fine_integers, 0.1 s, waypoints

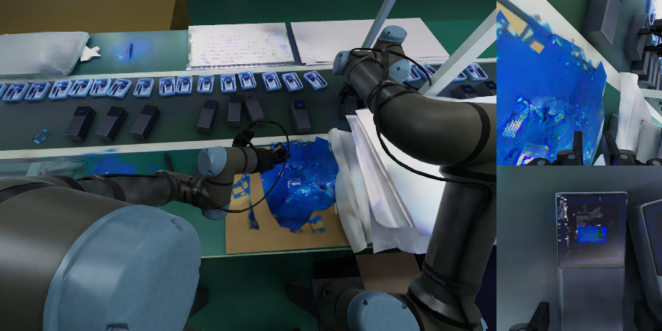R 771 -522 35, 1 0 -100, -23 -97 0, 77. L 461 -161 119, 35 -74 -57, 24 -52 82, 21. Camera 112 -14 746, 46 -3 -89, -6 -100 0
77145,-52229,3452,-31203,3645,-193,7682,46102,-16080,11892,21425,4676,2528,2143

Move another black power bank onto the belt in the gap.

77029,-52222,2421,-31198,3686,-155,7721,46111,-16073,11857,21450,4669,2480,2116
